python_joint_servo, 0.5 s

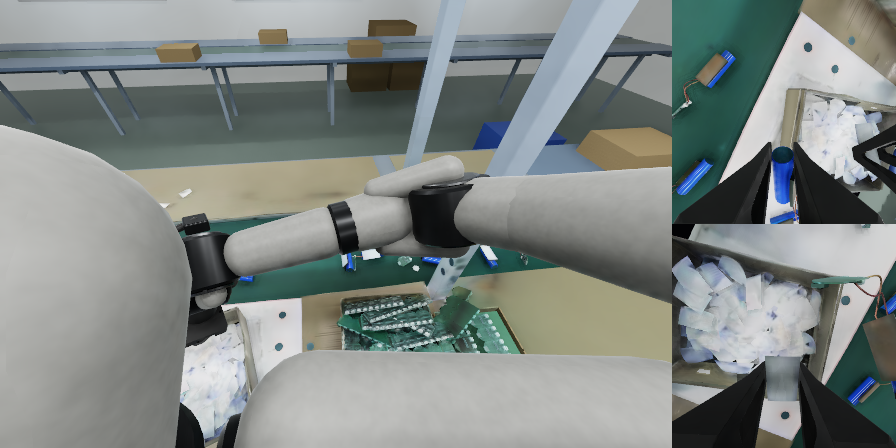R joints -56 -24 -89 -88 20 59 -33, 236 314 147, -10 34 -94, 83 55 10, 27. L joints -57 92 -74 -107 36 24 -56, 336 362 161, -4 -38 -92, -79 -55 27, 19. Torso joints 640. Base. Camera 66 62 612, 70 1 -72, 2 -100 0
right.servo_j([-0.977, -0.416, -1.561, -1.531, 0.357, 1.032, -0.573])
right.gripper.move(0.027)
left.servo_j([-1.002, 1.613, -1.295, -1.872, 0.628, 0.412, -0.978])
left.gripper.move(0.019)
torso.move(0.640)
base.move(0.000, 0.000, 0.000)

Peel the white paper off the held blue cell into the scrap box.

right.servo_j([-0.765, -0.497, -1.650, -1.291, 0.309, 0.917, -0.590])
right.gripper.move(0.024)
left.servo_j([-0.999, 1.814, -1.384, -1.819, 0.326, 0.147, -0.973])
left.gripper.move(0.000)
